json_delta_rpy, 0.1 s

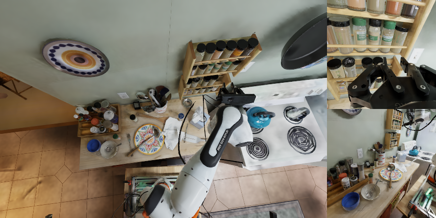R 619 -401 540, 96 -11 -27, -8 -99 13, 39. Camera 286 -25 1206, 30 -1 -96, -4 -100 0

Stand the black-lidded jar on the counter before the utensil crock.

{"arm": {"position": {"x": -0.3, "y": -4.0, "z": 0.5}, "rotation": {"roll": 0.6, "pitch": -0.2, "yaw": -0.7}, "grip": 0.45}}
